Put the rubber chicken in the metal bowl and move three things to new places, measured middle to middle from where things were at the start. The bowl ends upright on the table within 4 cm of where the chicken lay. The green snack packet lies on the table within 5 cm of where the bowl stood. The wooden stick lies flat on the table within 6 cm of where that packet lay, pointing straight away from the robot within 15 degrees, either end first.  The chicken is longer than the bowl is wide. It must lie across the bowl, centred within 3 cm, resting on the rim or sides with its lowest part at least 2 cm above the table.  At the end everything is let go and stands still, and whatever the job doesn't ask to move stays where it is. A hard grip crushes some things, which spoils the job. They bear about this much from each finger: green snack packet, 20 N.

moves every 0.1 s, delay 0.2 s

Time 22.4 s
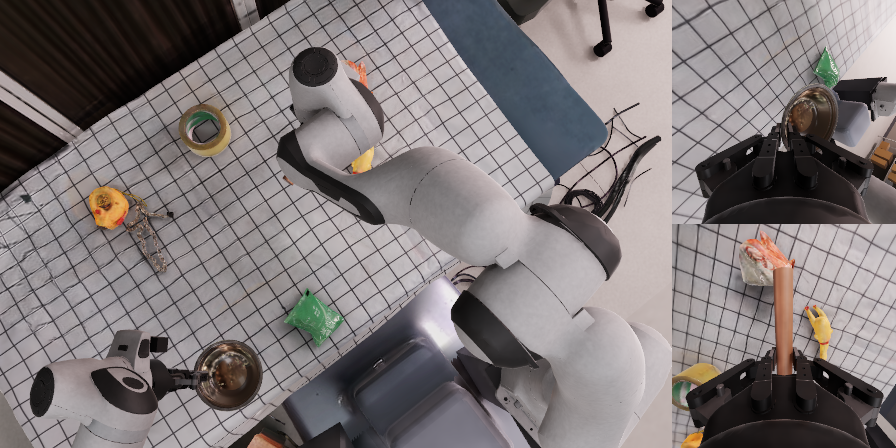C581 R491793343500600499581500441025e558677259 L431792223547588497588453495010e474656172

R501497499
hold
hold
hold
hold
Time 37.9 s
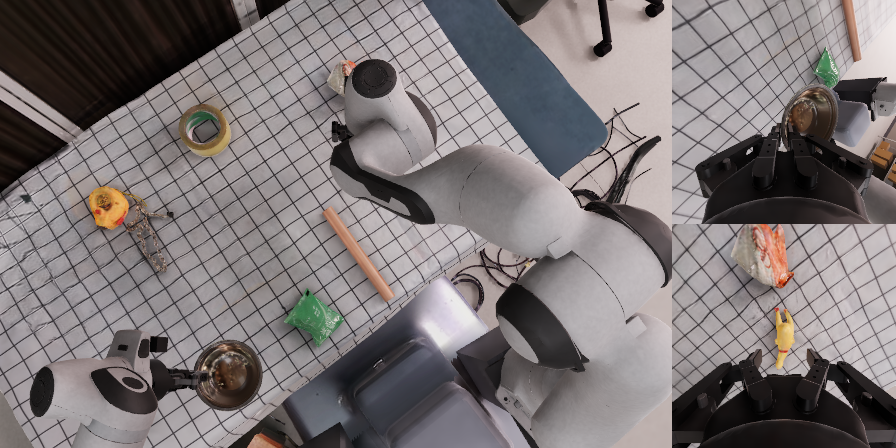C581 R513797340500600499600500497070e570670259 L431792223547588497588453495010e474656172

R501499499
R501499499
R501499499
R501499499
R501505499
R501511498
R501525498
R500537499
R499542500
R498542502
R497535502
R496527503
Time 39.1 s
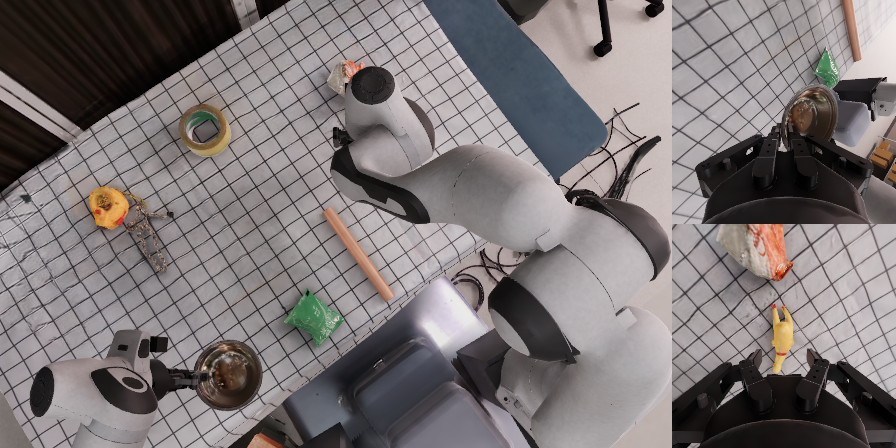C581 R514805339501600498600499498070e568672261 L431792223547588497588453495010e474656172

R496520504
R495515505502501502500
R495510505502501502500
R495507505502501502500
R495505505
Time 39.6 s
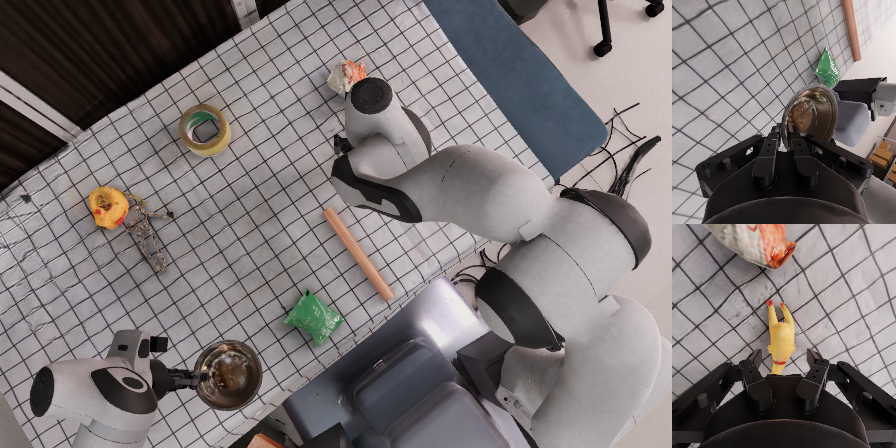C581 R515813338502600498600498498070e565676264 L431792223547588497588453495010e474656172

R495505505
R495505504
R495505504
R496505503
R498504502
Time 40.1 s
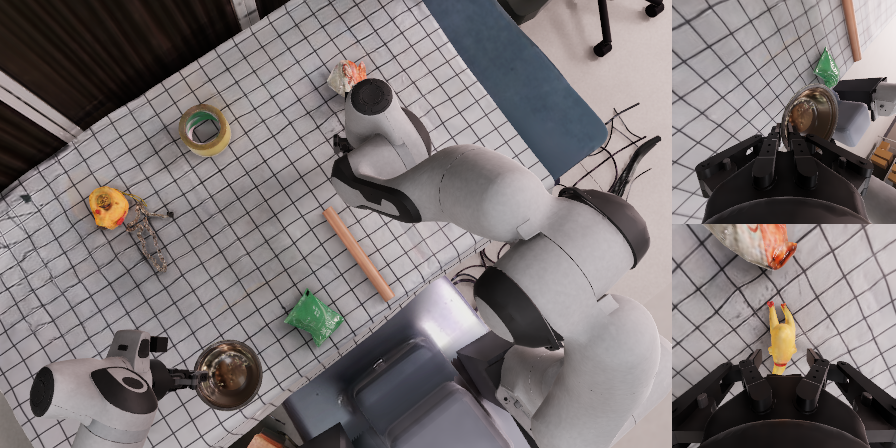C581 R514813338501600499600499498070e565676265 L431792223547588497588453495010e474656172

R499502502
hold
hold
hold
hold
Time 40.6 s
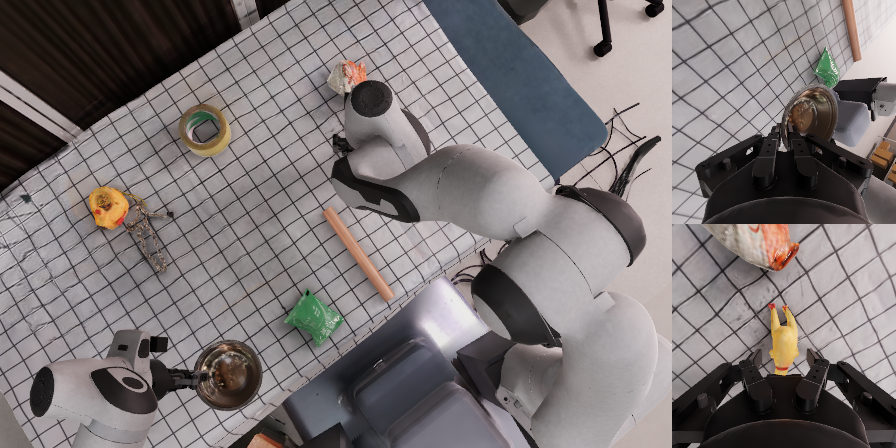C581 R514815339500600500600500497070e565677265 L431792223547588497588453495010e474656172

hold
hold
R500500499499500500460
R500500499499500500460
R500499499499500500460
R500499499499500500460
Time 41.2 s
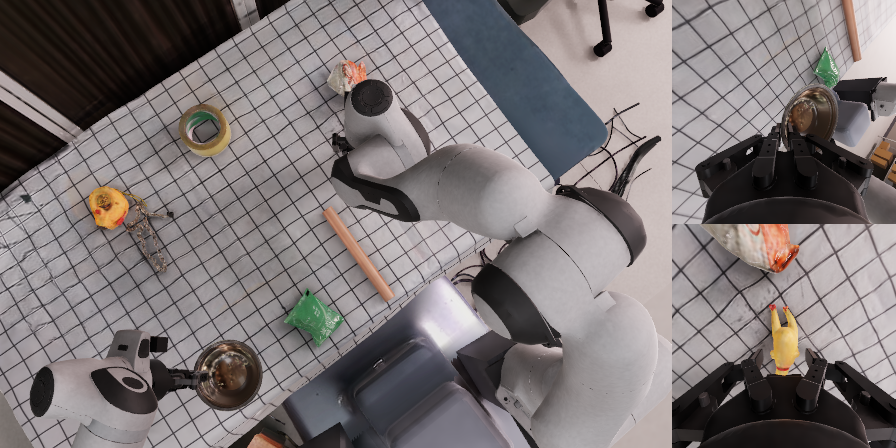C581 R513814340500600500600500497061e565677265 L431792223547588497588453495010e474656172

R500499499500500500460
R501499499500499500463
R501491499500499500467
R501483499500499500467
R501463499500499500467
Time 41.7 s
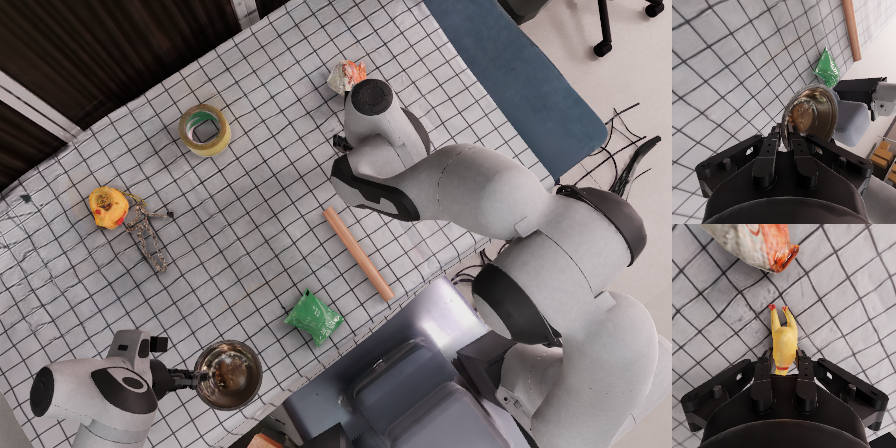C581 R513814339500600500600500496033e565677265 L431792223547588497588453495010e474656172

R502444498
R502440498
R504444497
R506463495
R507480495
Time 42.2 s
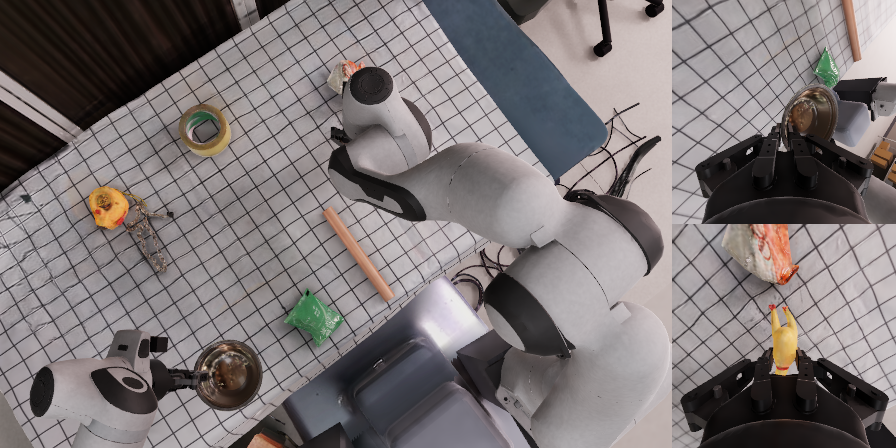C581 R512803340499600500600501496033e568673262 L431792223547588497588453495010e474656172

R508493495
R508499495
R508499495
R507498495
R506498496
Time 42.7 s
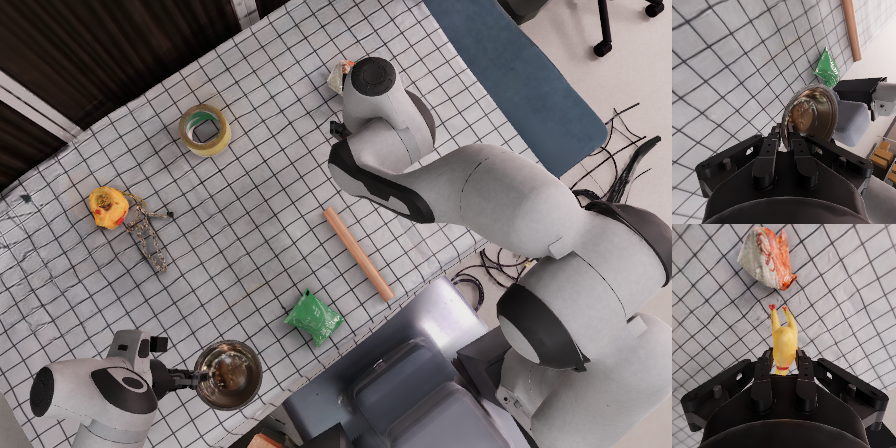C581 R512796340498600500600502496033e570669259 L431792223547588497588453495010e474656172

R505496497
R504496499
R503496499
R502497500
hold
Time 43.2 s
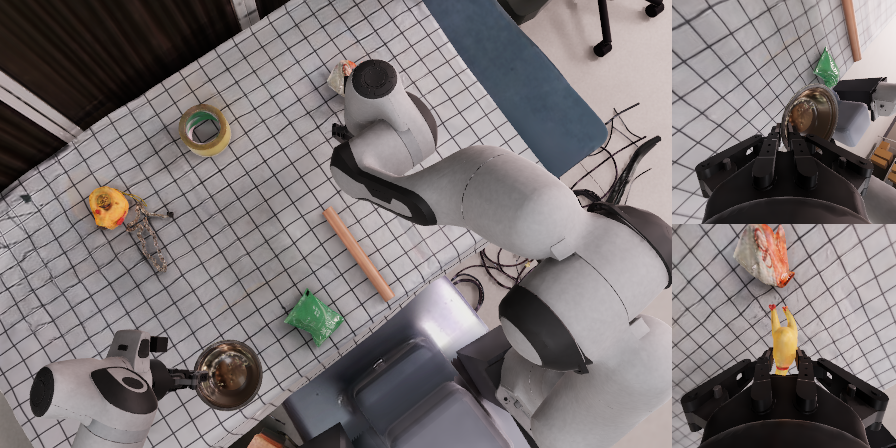C581 R513796339499600500600501497033e571669258 L431792223547588497588453495010e474656172

hold
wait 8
R505496501 L505500509
R510491501 L511500518
R535490503 L523500538
R557489503 L534500556
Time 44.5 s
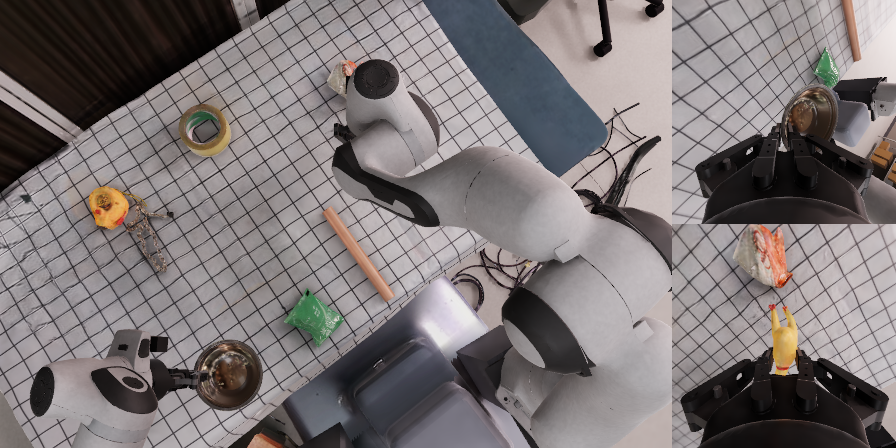C581 R514795339500600500600500497033e572668258 L432792224547588497588453495010e474656173

R577490503 L543501572
R586491502 L547503581
R570492500 L547504584
R551494498501498502490 L546506585
R525495495502498502490 L544506585
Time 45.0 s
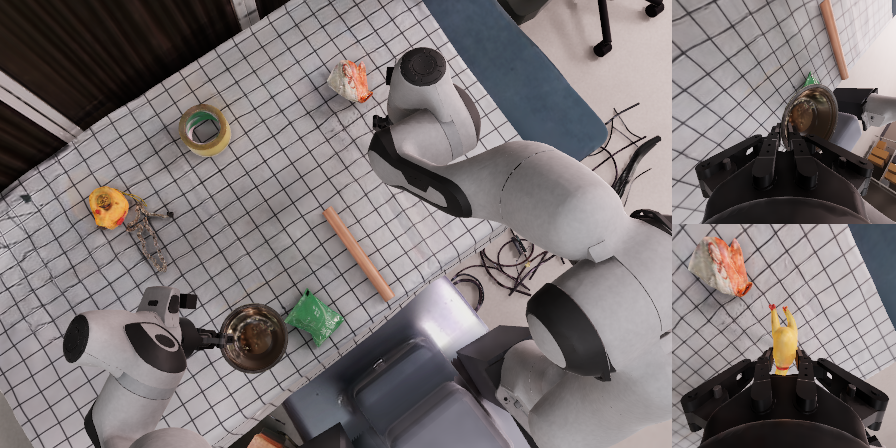C581 R536793342502600498600498495033e579664256 L446790244548588495587452494010e476657178

R507496495502498502490 L543506585502497501490
R498497496502497502490 L542506586502497501490
R496498498502497502490 L543506587502497501490
R496498499502497502490 L543506588501497500490
R496498499502498502490 L544506589501497500490
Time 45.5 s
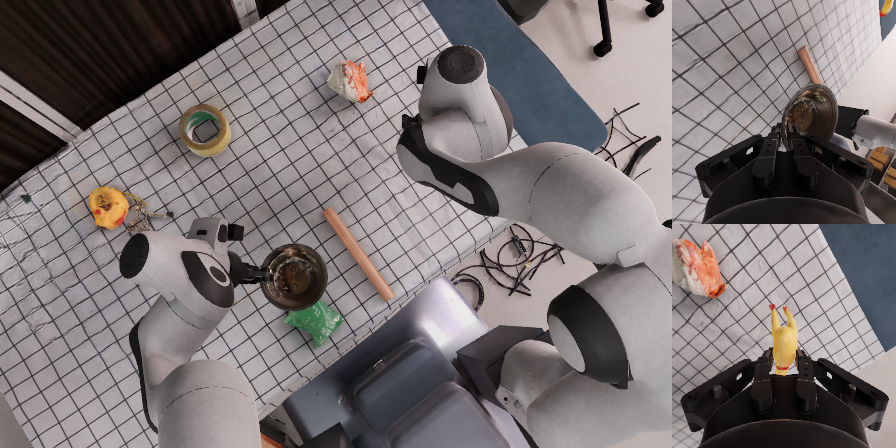C581 R547792341502600498600498495033e583662253 L465790273547588495588453493010e476661191

R496498499502498502490 L544506590502497500490
R497498498 L545506591502497500490
R498499499 L544507591502497500490
L544508591
L540518586
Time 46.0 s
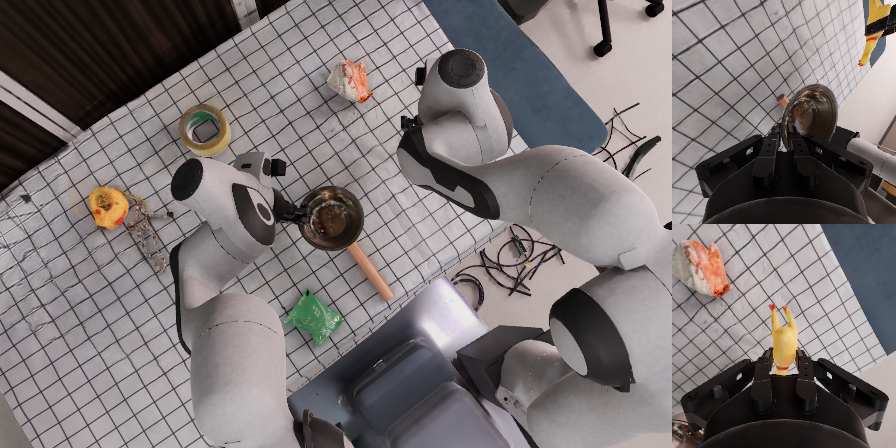C581 R546792341501600500600499497033e584661253 L483791302547588495588453494010e477671207

L537528580
L524538559
L513543542
L502538525
L496530517
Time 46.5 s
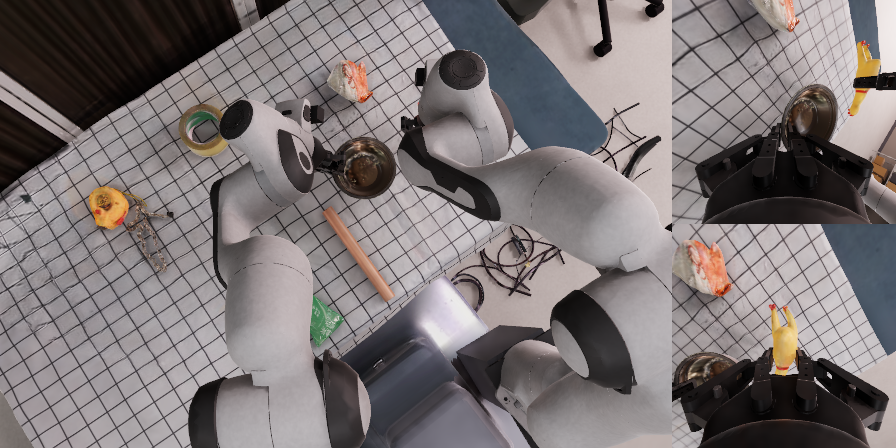C581 R546792341500600500600500497033e584661252 L499798327547588497588453494010e480686223

L495518514
L495510513
L495503512503499502490
L496500511503499502490
L496498510503499502490
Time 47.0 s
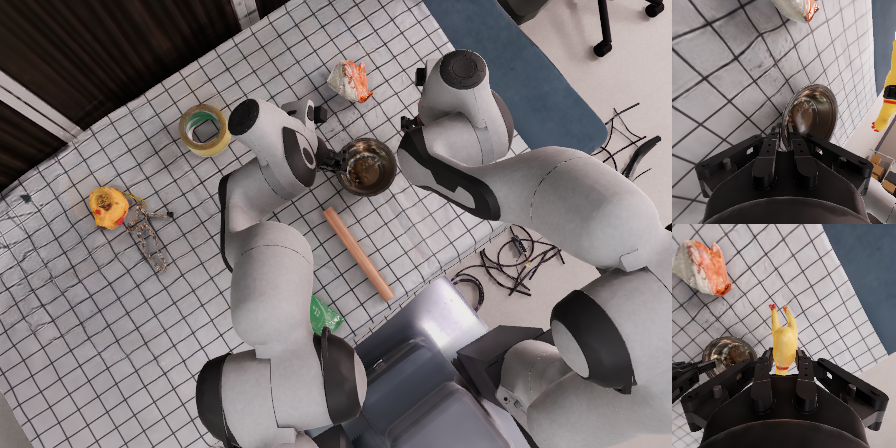C581 R546792341500600500600500497033e584661252 L500810329548587494587451495010e479695229

L496498510503499502490
L496498509503499502490
L496498509503499502490
L498498508
L499499505
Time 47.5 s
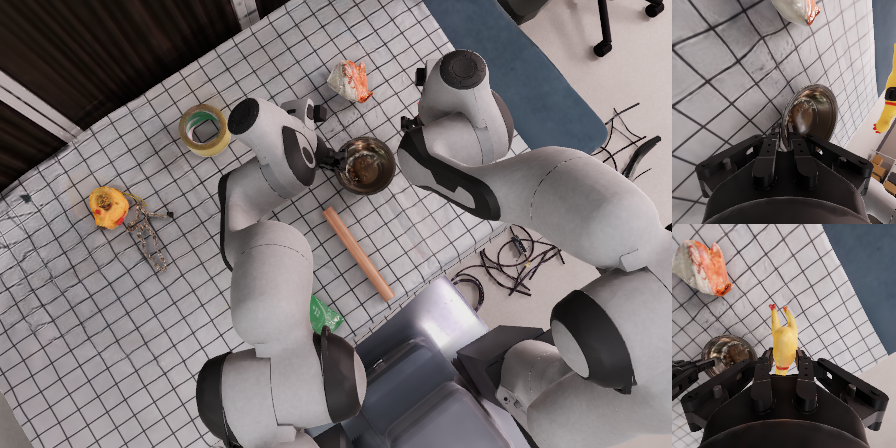C581 R546792341500600500600500497033e584661252 L500810330548588495588452495010e479696229

L501499503
hold
hold
hold
hold
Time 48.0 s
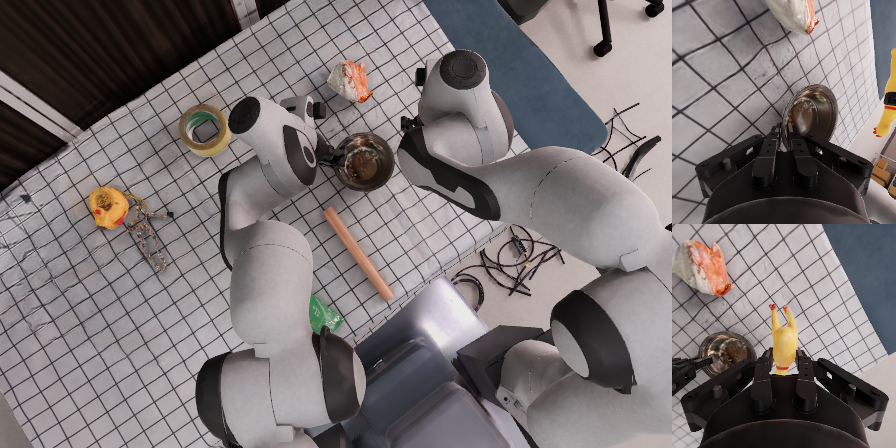C581 R546792341500600500600500497033e584661252 L499809332547588497588453495010e479696229

hold
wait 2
L500500499500500500534
L500500499500500500534
L500500499500500500533
L500500499500500500524
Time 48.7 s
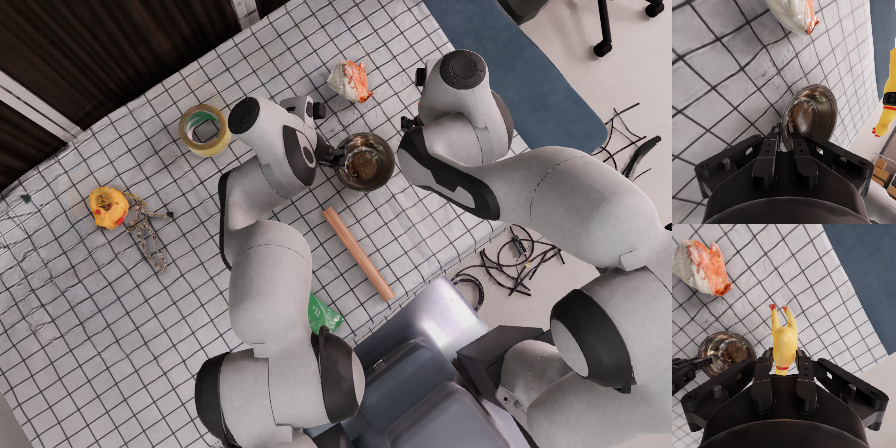C581 R546792341500600500600500497033e584661252 L499809332547588497588453495015e479696229

R493500498 L496492500500500500516
R486501497 L491485500500500500508
R468503493 L481468497500500501500
R452504490 L472452491499501502500
R433507486 L462445473498501507500
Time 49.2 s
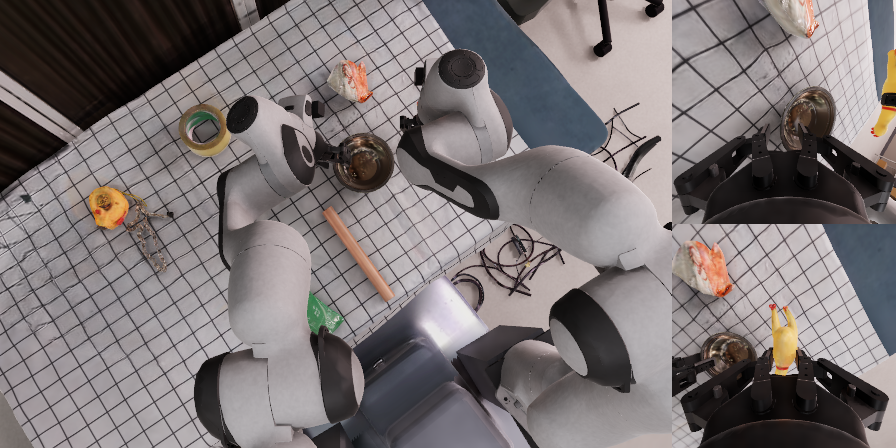C581 R545792341500600500600500498033e583662253 L498808333547588499588453495044e479695228

R421508484 L456444457498501513500
R423509485499503499490 L455455439498501518500
R429508487499503499490 L458465424497501520500
R448507491499503498490 L461474417498500522500
R464505495499503498490 L462479415499499523500
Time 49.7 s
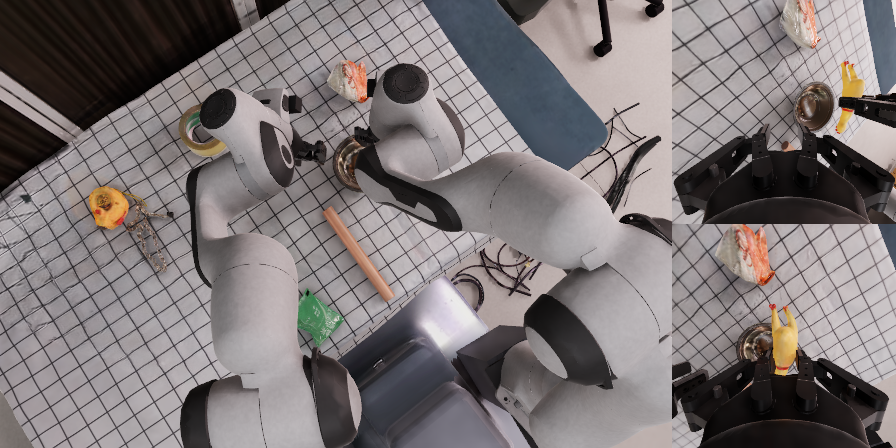C581 R521794337498600500600502499033e576665255 L483792328536593500593464494044e478684220

R481502498499503497490 L466481418500499523500
R492500499499503497490 L469482422501499521500
R498498498499503497490 L476484434501499516500
R500498497499502497490 L482487445501499512500
R501497497499502497490 L490492461501499507500
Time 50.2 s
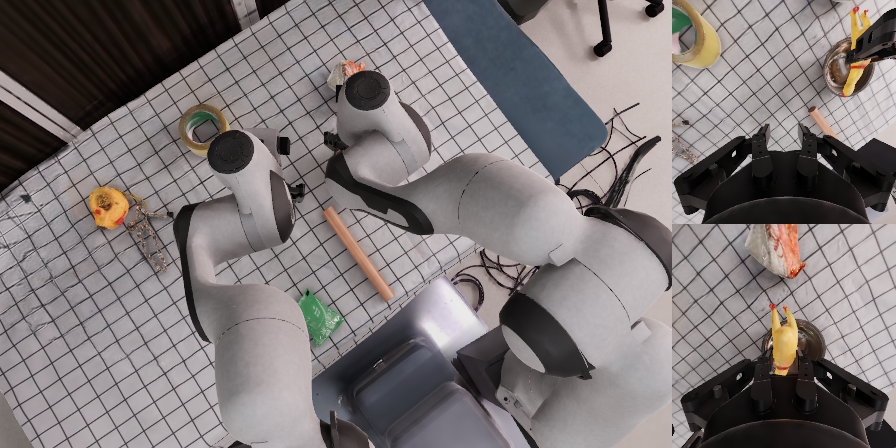C581 R509796336497600500600503498033e570668257 L469786307508600499599491493044e483668204

R501498497500502498490 L495495473501499504500
R500498497 L498498481
R500498497 L499499485
R500499497 L499499487
R501498498 L498499487
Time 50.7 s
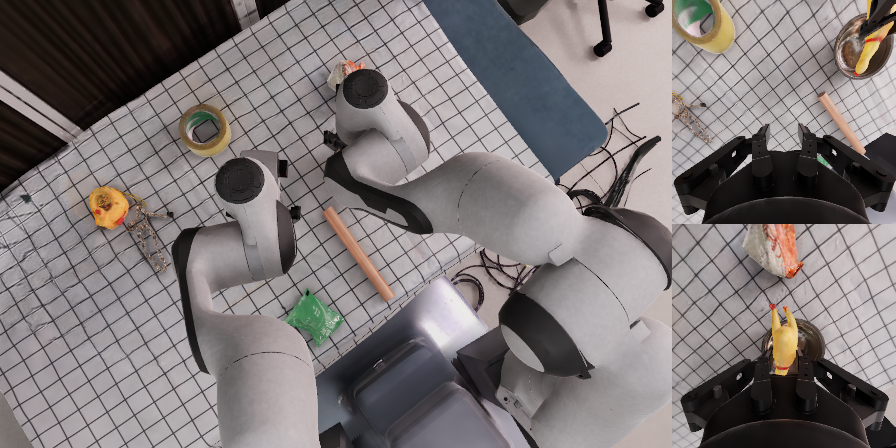C581 R509796335499600500600501496033e570669257 L465783298501600500600499493044e485662196

R501498499 L498498489
R502498500 L499498492
R502498500 L500498495
R501498500
R501498500
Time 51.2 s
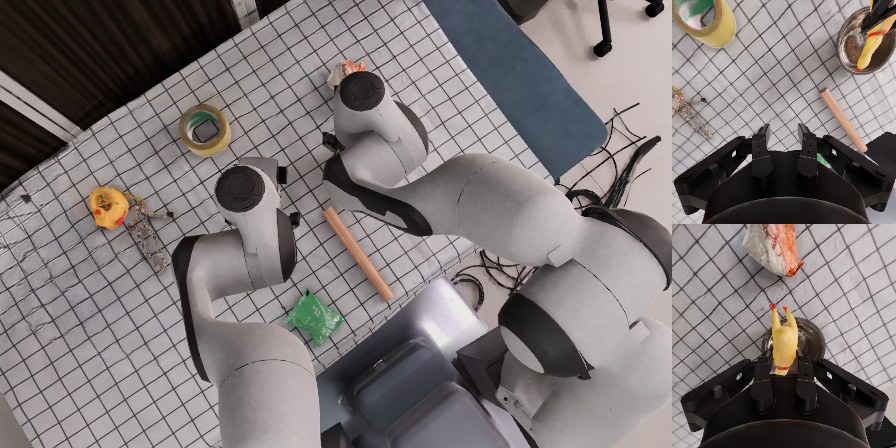C581 R508796335500600500600500496033e570668257 L465783295500600500600500494044e485661194

R501498500 L500501502
R502499499 L500502502
R502499499 L499502502
R502500499 L499502502
R502500499 L499502502
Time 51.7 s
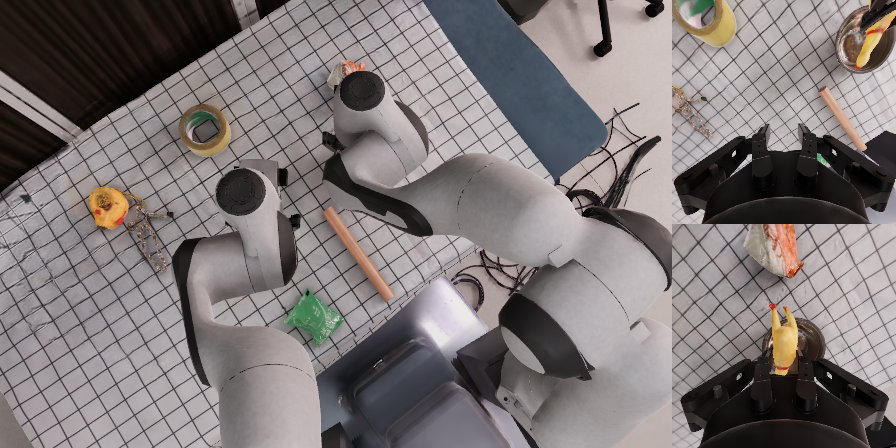C581 R508795335499600500600501496033e570668257 L465783294500600500600500494044e486661193

R502501499 L499502502
R502501499 L499502502
L500502502
L499501502
L499501502
L500501502
L500500502
L500500502
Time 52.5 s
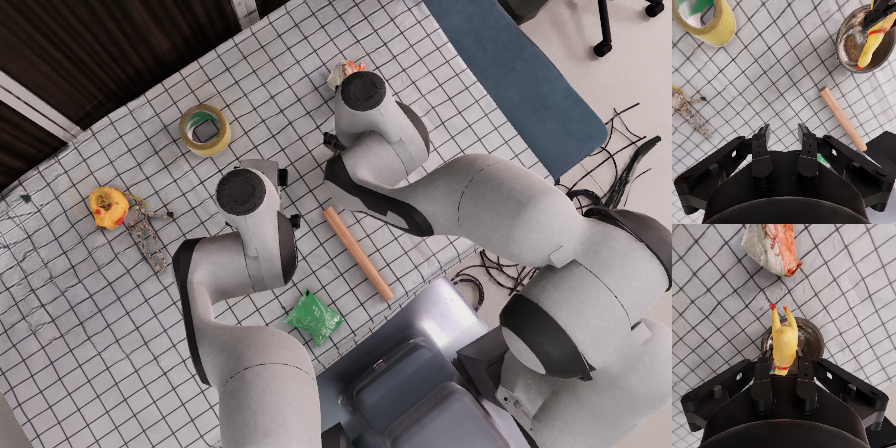C581 R509795335500600500600500496033e570668257 L465783294500600500600500494044e486661193

L500499502
L500499502
L500499502
hold
hold
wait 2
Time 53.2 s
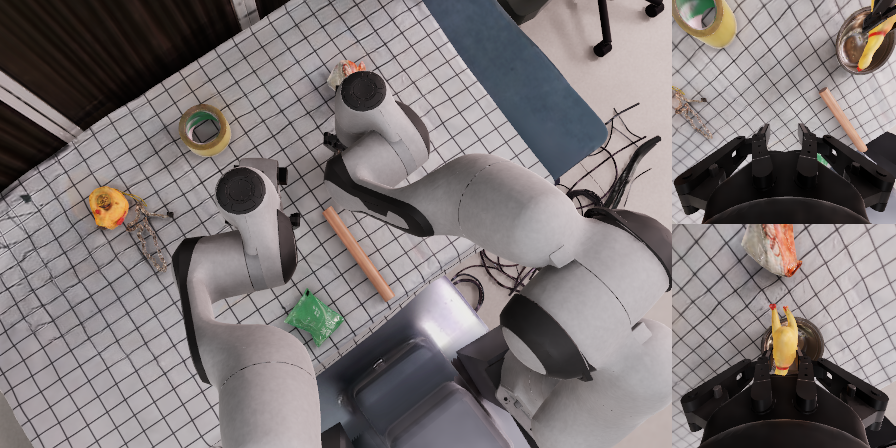C581 R509795335500600500600500496033e570668257 L465783295500600501600500494044e486661194

hold
R501507501
R502514502
R502520502
R501524503
R499524504
R498522504
R497516505
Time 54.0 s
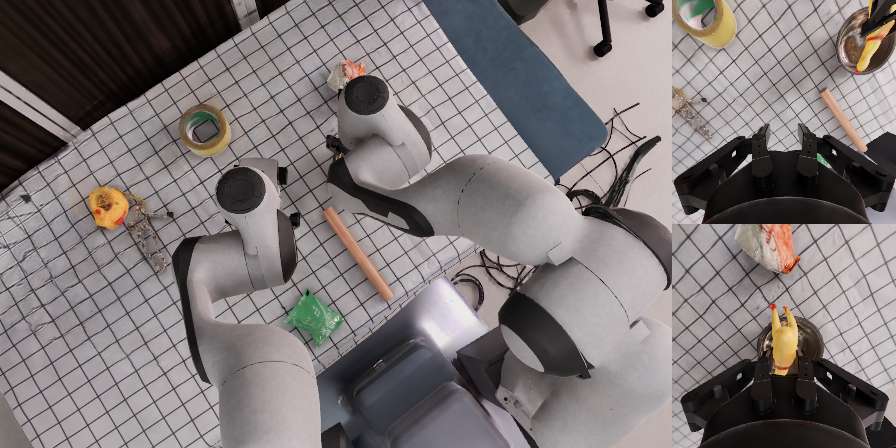C581 R510799334500600500600500496033e570669257 L465783295500600501600500494044e486661194

R496511505
R496507505
R496505505
R496505505
R496505504
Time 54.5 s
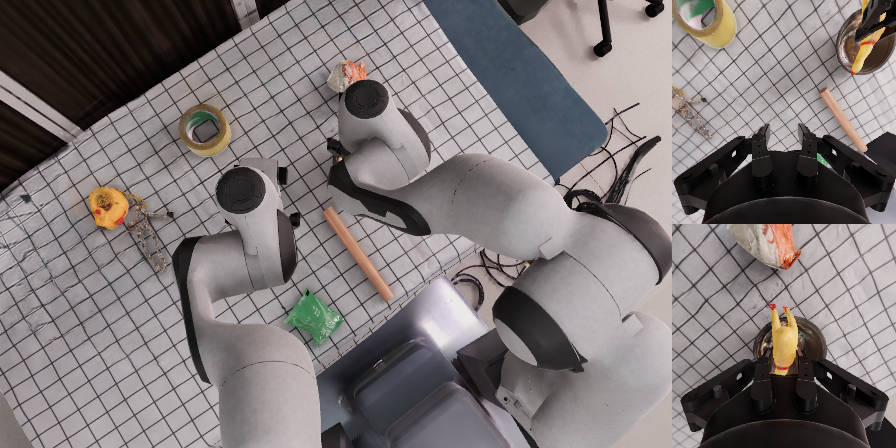C581 R510802334500600500600500496033e569670259 L465783295500600501600500494044e486661194

R496505504
R497505504
R497503503
R498502503
R499501502
hold
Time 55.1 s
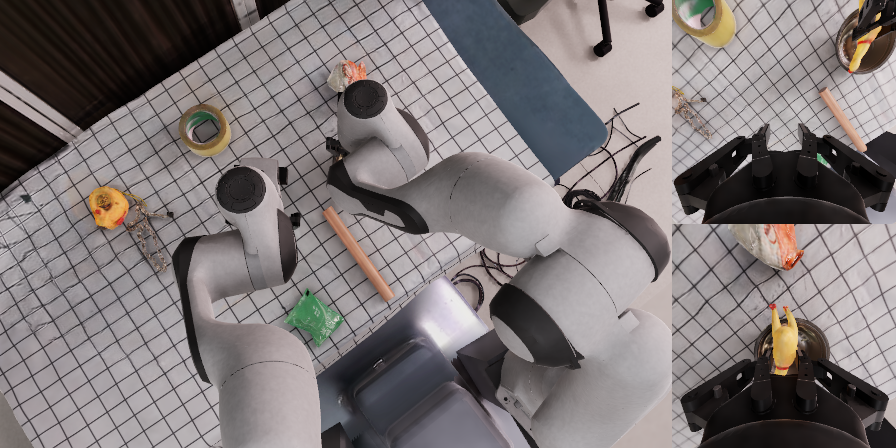C581 R510803335499600500600501496033e568671260 L465783295500600500600500494044e486661194

hold
hold
hold
R500500499499500499540
R500500499499500499540
R500500499499500499540
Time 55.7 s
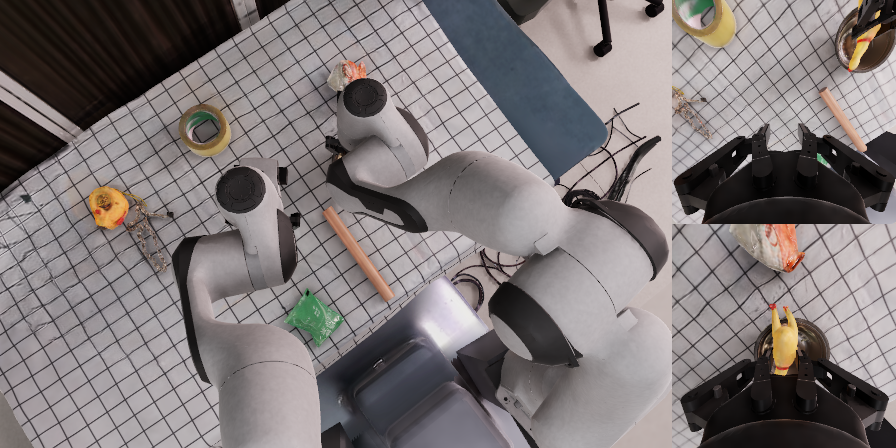C581 R509803336499600500600501496033e568671260 L465783295500600500600500494044e486661194

R500499498499500499540
R500490498499500500534
R501481498500500500525
R510463500500500500516
R520448499500500500506
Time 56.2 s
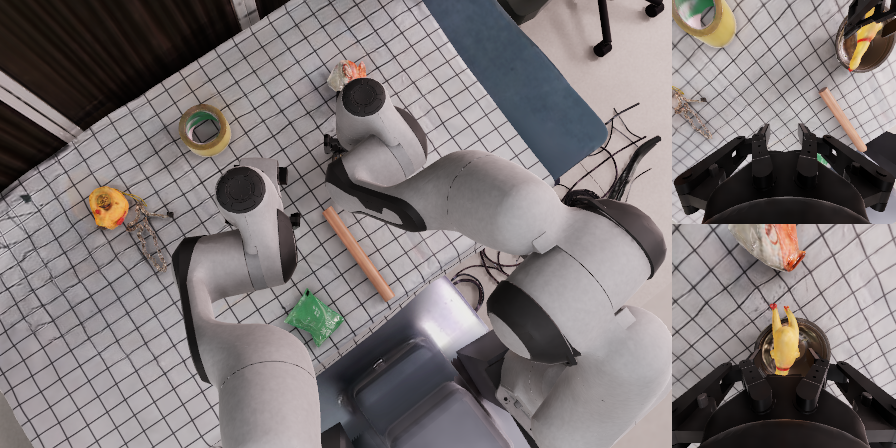C581 R509804336500600500600500496074e568671260 L465783295500600500600500494044e486661194

R539442500
R555443500
R556456497
R550469493
R533483489
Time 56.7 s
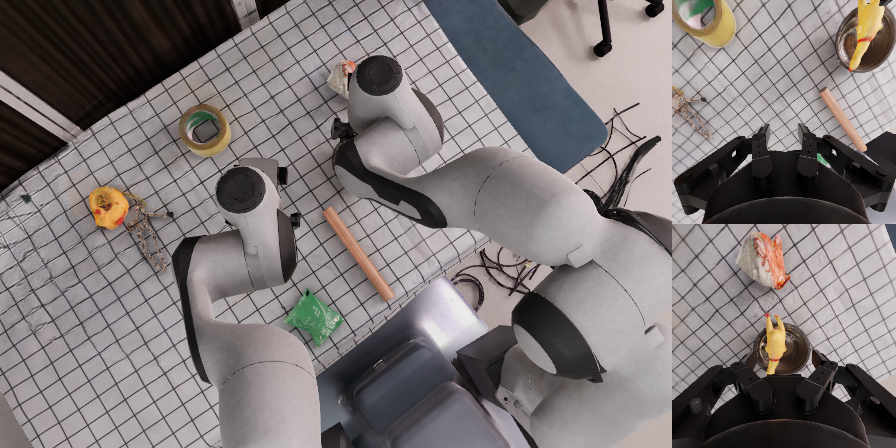C581 R517789339499600500600501496085e574666256 L465783295500600500600500494044e486661194

R518491487
R509496487
R506497488
R505496490
R505496490
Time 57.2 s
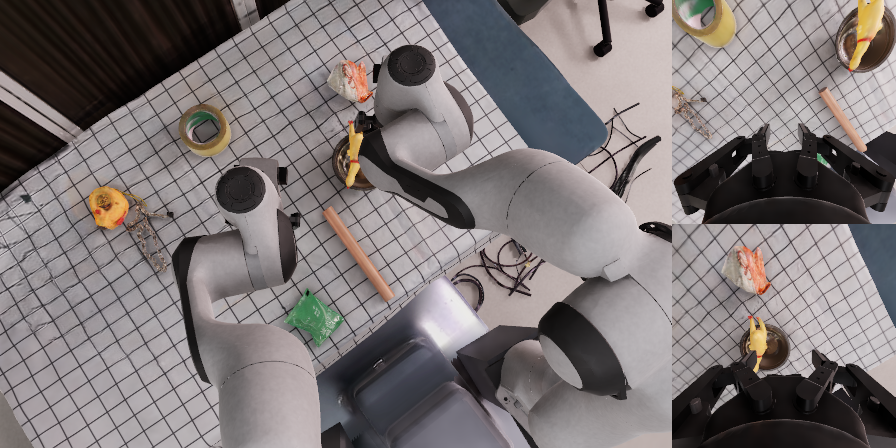C581 R526784339500600500600500496085e580662252 L465783295500600500600500494044e486661194

R504495492
R503496494
R502497497
hold
hold
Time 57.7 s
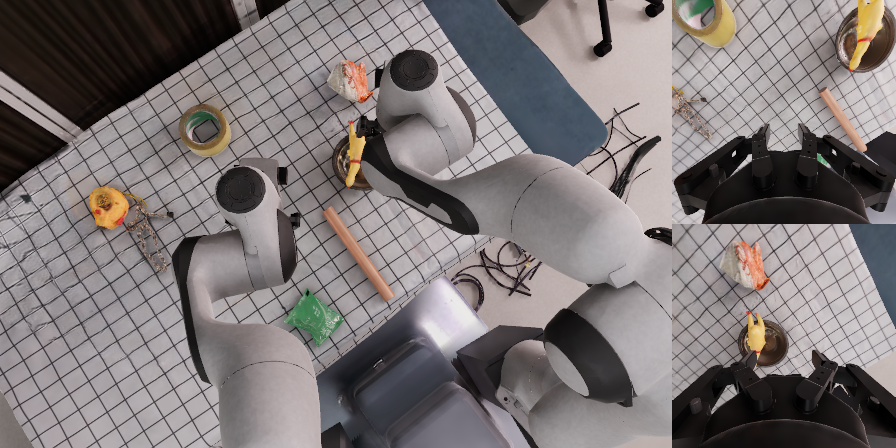C581 R527783337500600499600500497085e581661250 L465783295500600500600500494044e486661194

R500502502
R499502502
R498502502
R498502502
R498502502
R498502502
R499502502
R499502502
R499502502
R499502501
hold
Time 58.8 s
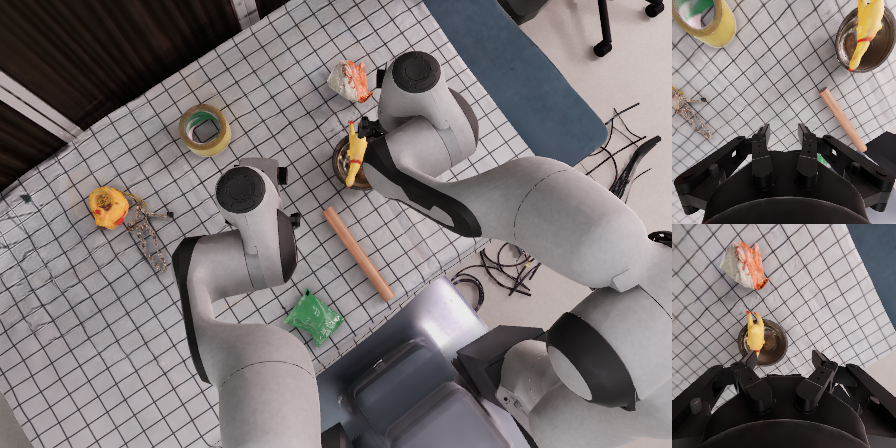C581 R527783337500600500600500497085e581660249 L465783295500600500600500494044e486661194

hold
hold
R499499501
R499499501
R499499501
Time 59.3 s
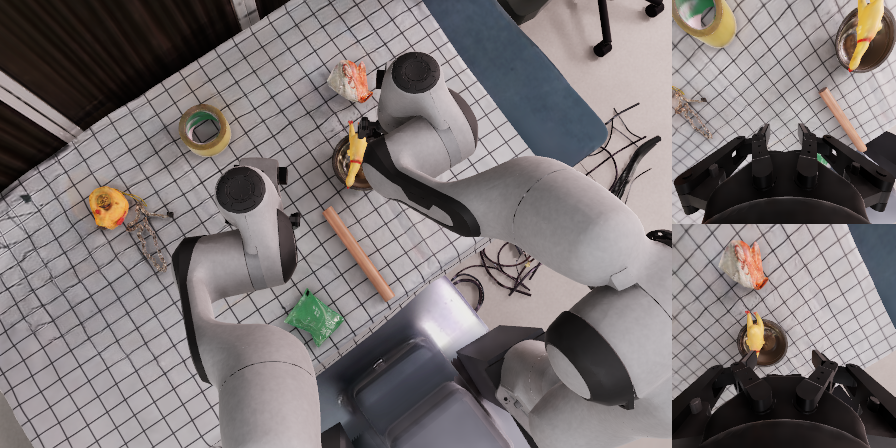C581 R527783337500600500600500497085e581661249 L465783295500600500600500494044e486661194

hold
hold
hold
hold
hold
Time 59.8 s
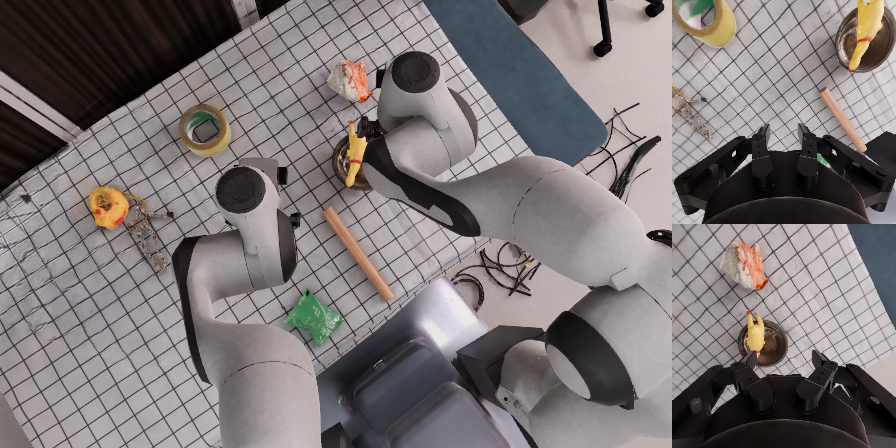C581 R527783337500600500600500497085e581661249 L465783295500600500600500494044e486661194

done
